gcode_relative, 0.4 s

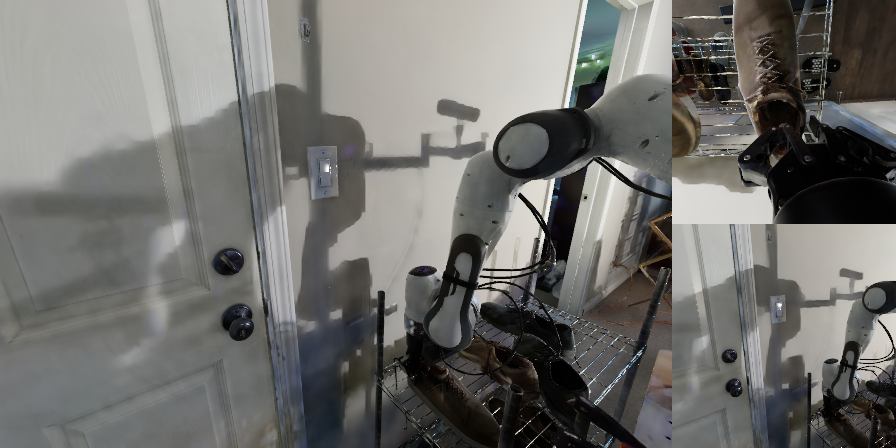R 523 19 -168, 0 -3 -100, 15 99 -3, 36. Camera 141 554 476, 80 -55 -27, -57 -82 -4

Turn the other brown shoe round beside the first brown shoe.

G91 G1 X-13.6 Y-23.0 Z68.5 A-0.8 B0.1 C0.2 S35.9
